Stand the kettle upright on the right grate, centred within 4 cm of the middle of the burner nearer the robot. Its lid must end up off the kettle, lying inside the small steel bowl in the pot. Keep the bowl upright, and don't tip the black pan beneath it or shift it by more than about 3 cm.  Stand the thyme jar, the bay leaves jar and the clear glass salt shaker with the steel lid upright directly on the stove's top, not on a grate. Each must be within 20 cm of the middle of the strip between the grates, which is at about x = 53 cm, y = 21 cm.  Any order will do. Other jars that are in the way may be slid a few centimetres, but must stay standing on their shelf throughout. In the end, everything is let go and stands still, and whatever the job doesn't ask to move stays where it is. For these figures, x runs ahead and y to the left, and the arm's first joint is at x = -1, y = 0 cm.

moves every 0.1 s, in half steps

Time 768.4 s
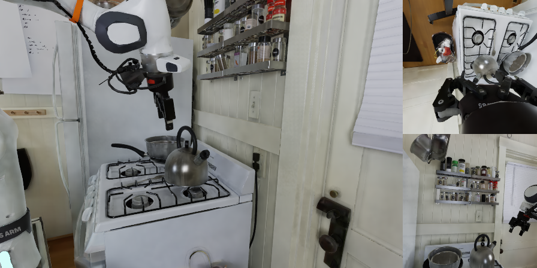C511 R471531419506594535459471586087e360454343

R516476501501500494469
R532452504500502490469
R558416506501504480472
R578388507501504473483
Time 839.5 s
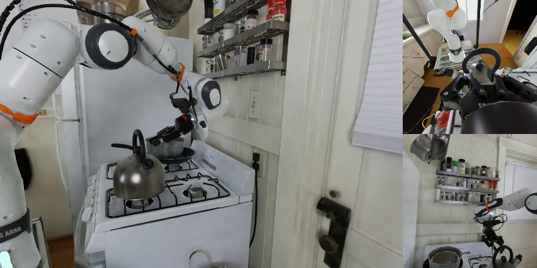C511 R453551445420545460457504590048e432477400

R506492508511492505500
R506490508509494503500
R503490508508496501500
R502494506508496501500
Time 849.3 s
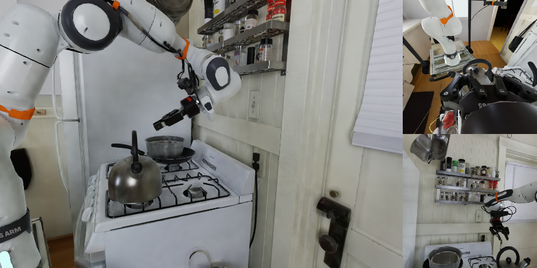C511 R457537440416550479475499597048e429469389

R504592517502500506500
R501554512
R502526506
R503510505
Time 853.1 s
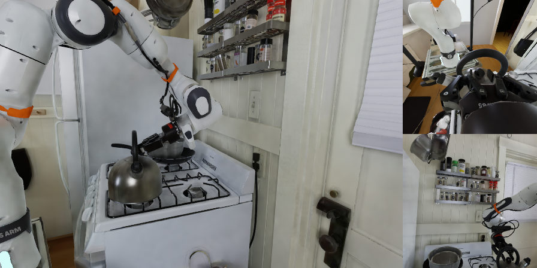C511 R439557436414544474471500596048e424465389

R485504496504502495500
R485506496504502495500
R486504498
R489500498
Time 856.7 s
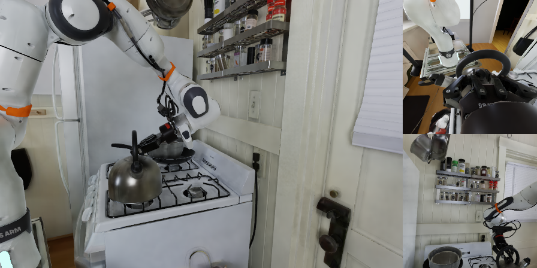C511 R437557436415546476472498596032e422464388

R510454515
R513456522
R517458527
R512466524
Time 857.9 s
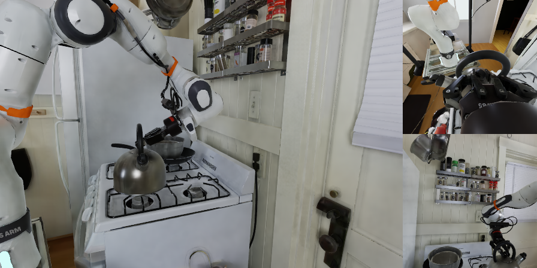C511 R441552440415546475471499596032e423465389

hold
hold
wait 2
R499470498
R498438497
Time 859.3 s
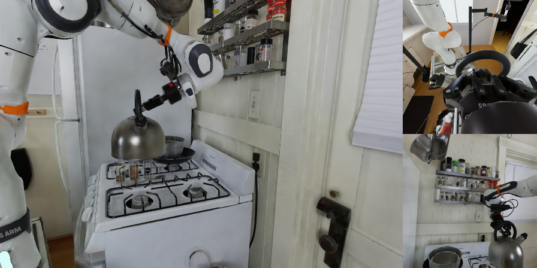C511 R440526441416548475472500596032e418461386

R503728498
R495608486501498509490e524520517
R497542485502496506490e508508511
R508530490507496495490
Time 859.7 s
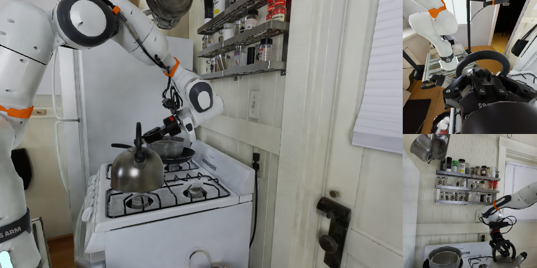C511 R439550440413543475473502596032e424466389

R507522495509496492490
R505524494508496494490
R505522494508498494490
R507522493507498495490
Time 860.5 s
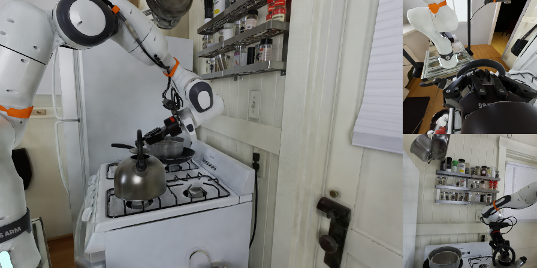C511 R440552441414545476472499596032e424466390

R500512493
R497506492
R498502494
hold
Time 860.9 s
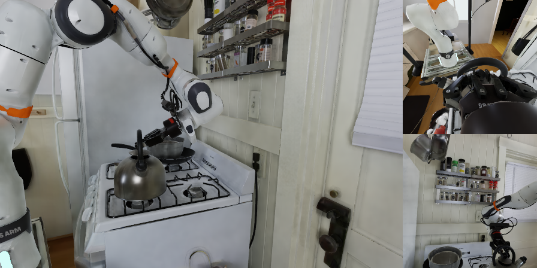C511 R440553440415546475472499596032e423465390

hold
hold
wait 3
R511492505
R522482507
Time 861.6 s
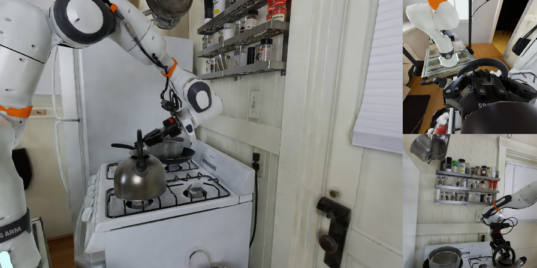C511 R440553440415546475471499596032e423465390

R547482516
R571480521
R590484528
R601490532497500507490
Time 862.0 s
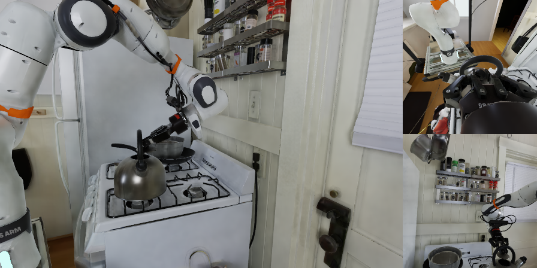C511 R448550442416549476471498596032e425467391

R594492551497500500490
R584492571499502491490
R552482610502504472490
R522468643505506458490
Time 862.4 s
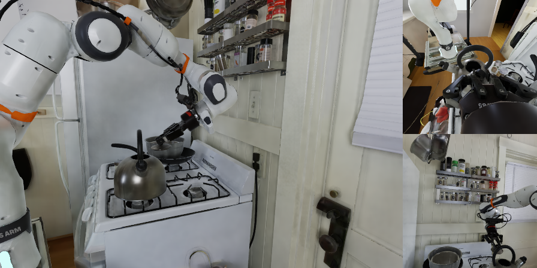C511 R458550451420557479472497596032e430472395

R496460673507508444490
R481454686509510435490
R474458686510512434490
R474466679511512436490
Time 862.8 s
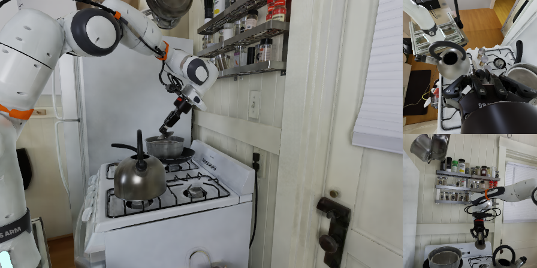C511 R456544479443581485474499597032e421469400

R477486677509512443490
R480504675508512448490
R481522676508512455490
R483536682507512461490
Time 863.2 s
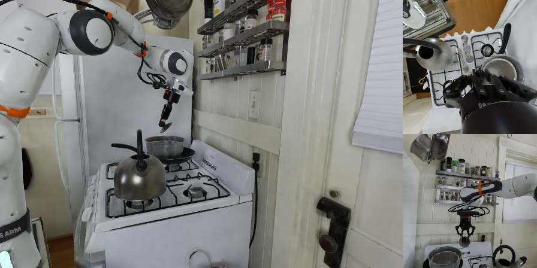C511 R451543504469595492476500597032e413468406

R486544680506512467490
R490548678505512469490
R496544652506512477490
R502538625505512482490
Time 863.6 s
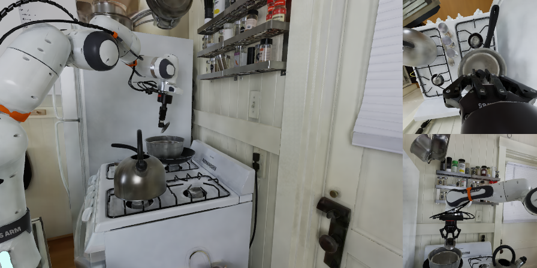C511 R446548527486599496478501598032e411476417

R511526582503512491490
R517518549502510496490
R518512526500510500490
R516508516500510503490
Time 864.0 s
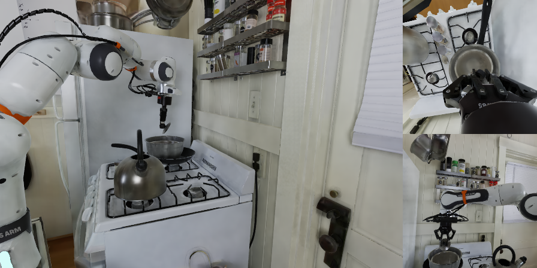C511 R447550534490599498479500598032e411482423

R511508512500508503490
R504510509498508504490
R502510506498506504490
R501504504
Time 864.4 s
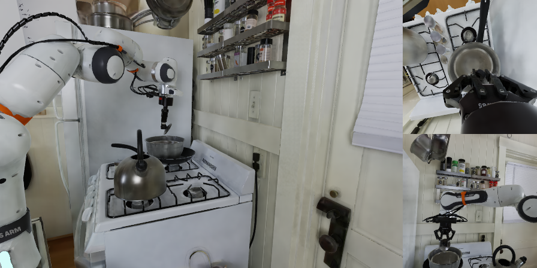C511 R448552535489599498482500598032e412484424

R498498504
R497494502
R496494501
R494496499
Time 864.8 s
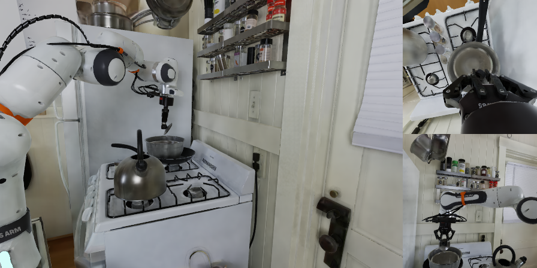C511 R449551535489599498483500598032e412485425

R494498499
R496500498
R496500498
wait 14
R498524494
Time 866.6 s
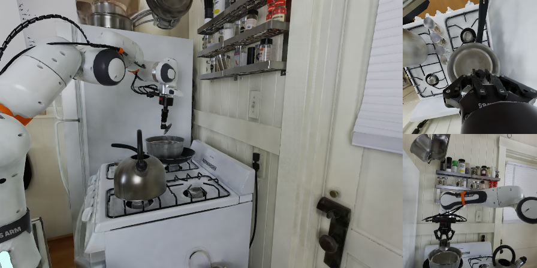C511 R448551535488599498483500598032e413485424

R499550491
R498578487
R499596484
R496604481
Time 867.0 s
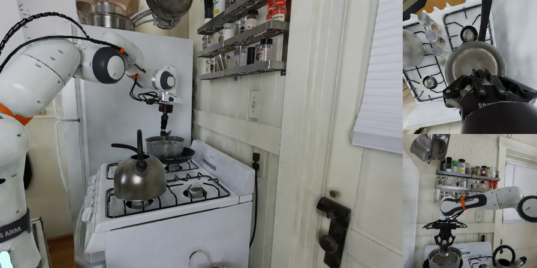C511 R448562533488599497483501599032e413484423

R495602479
R496586483
R498570487
R501554492
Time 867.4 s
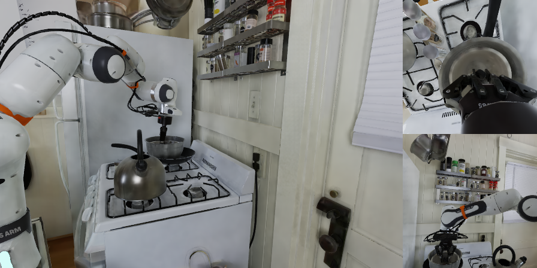C511 R446576531487599497484501599032e414483423

R503546498
R506538501
R506534505
R507530507
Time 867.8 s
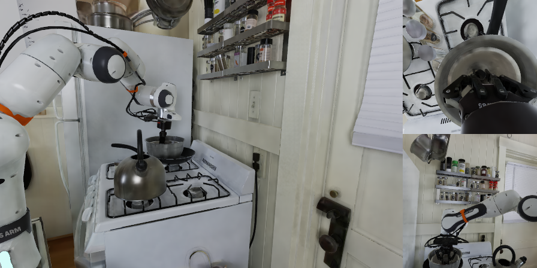C511 R446582529487599497484501599032e414483423

R508530509
R511524509
R512518511
R514514512
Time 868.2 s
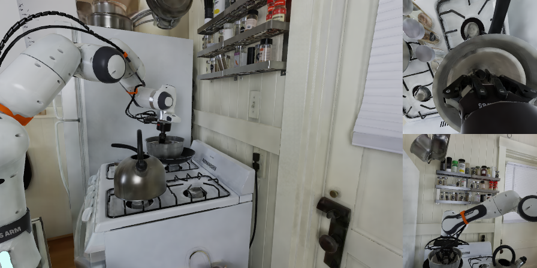C511 R445584529487599497484501599032e414483423

R512510514
R512510514
R512510514
R511510512
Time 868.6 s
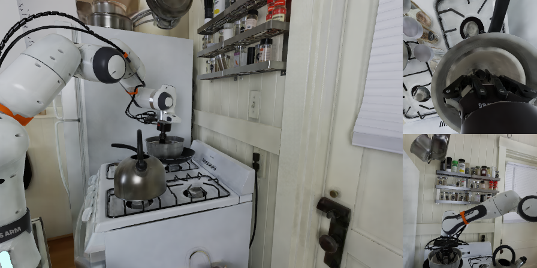C511 R446584530487599498484500599032e414484423

R510508510
R508504509
R507500507
R505498507
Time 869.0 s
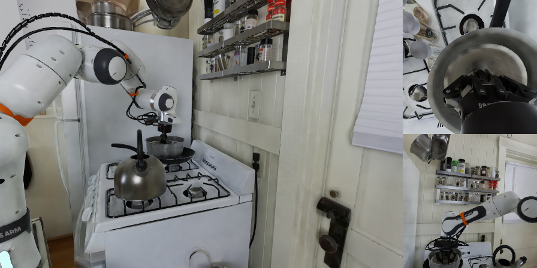C511 R447585530488599498483499598032e414485423

R501498504
hold
hold
hold
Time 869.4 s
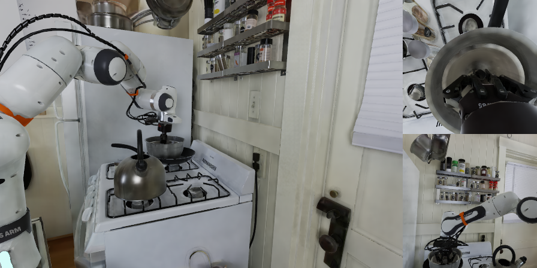C511 R447585531488599499482499598032e414485424

R502500496
R502500496
R502500496
hold
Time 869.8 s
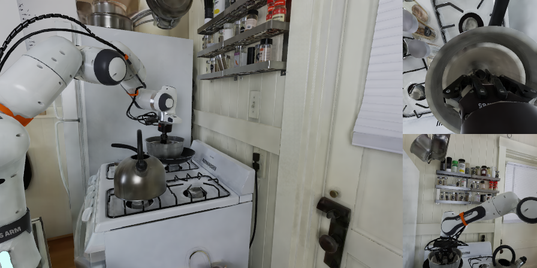C511 R447585531488599498482499598032e414485424

hold
hold
hold
hold
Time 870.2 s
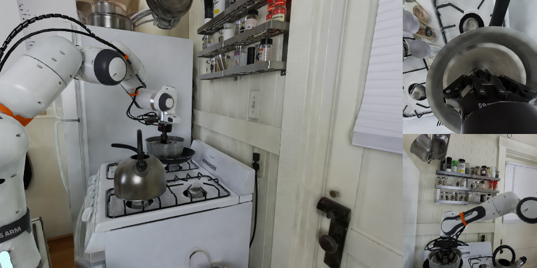C511 R447585531488599498482500598032e414485424

R499498498500500500522
R500500500500500500522
R500500500500502500522
R497500500500502500515
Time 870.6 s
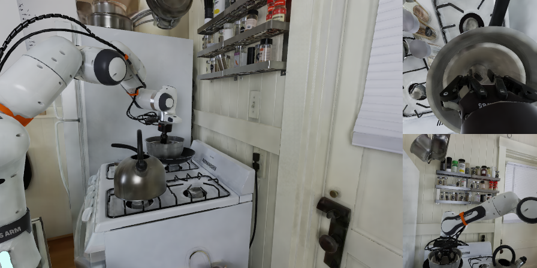C511 R447585531488599498482500598052e414485424

R497500500500502500505
hold
hold
hold
hold
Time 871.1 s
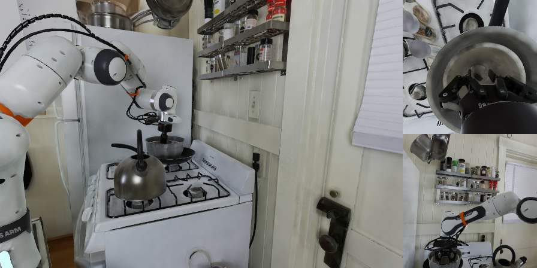C511 R447585531488599498483500598054e414485424

hold
hold
hold
R499482498
R499464498
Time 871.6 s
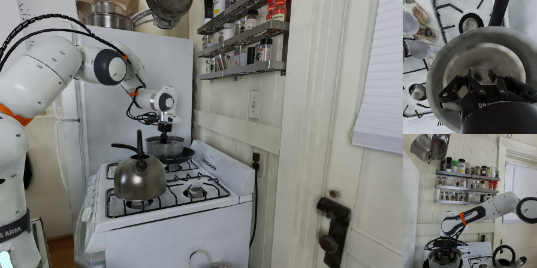C511 R447585531488599498483500599054e414485424

R499442498
R499422498
R496394498
R496374498
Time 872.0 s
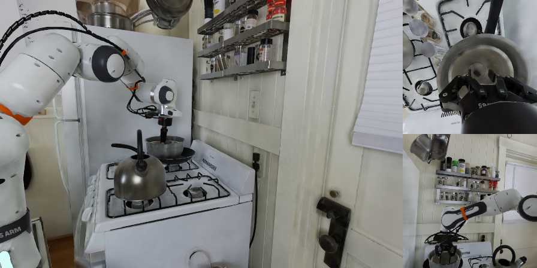C511 R448575531489599498483500599054e413482422

R496352498
R494338499
R494342499
R494352502
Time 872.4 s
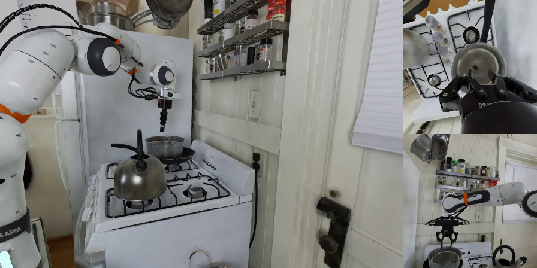C511 R448552530490599497483501599054e411479420

R493382505
R495410506
R494448509
R495476511
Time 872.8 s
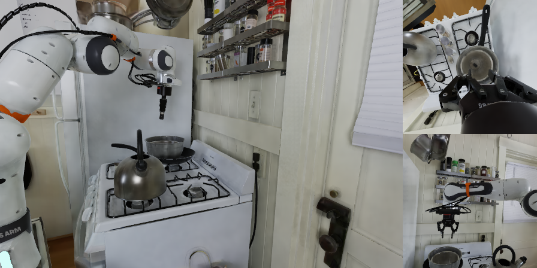C511 R448538529490600498483501599054e410478420

R496496512
R496504512
R496506512
R495502511
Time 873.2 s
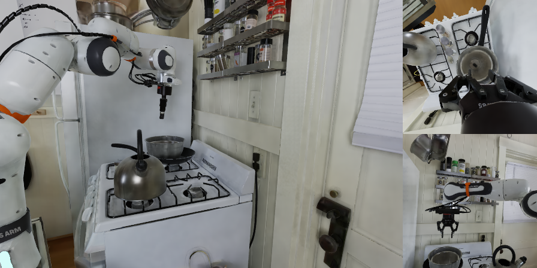C511 R448538530490599497483501599054e411479420

R497500509
R497498507
R498498504
hold
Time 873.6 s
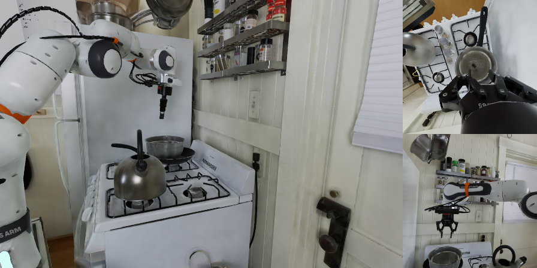C511 R447538531489599498483500599054e411480421

hold
hold
hold
hold
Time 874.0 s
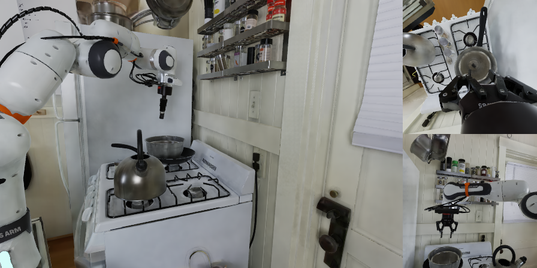C511 R447538531488599498483500599054e411480421

hold
hold
hold
hold
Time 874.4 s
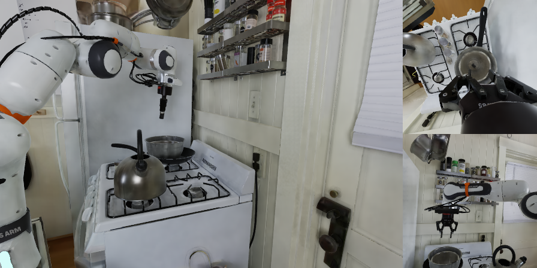C511 R447538531488599498483500599054e411480421

hold
hold
hold
hold
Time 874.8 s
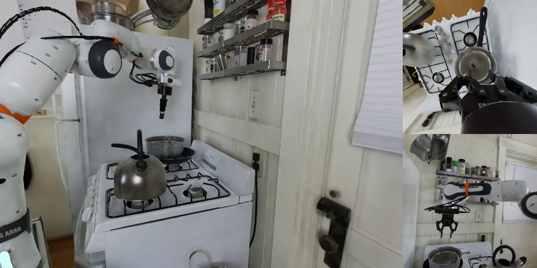C511 R447538531488599498483500599054e411480421

done
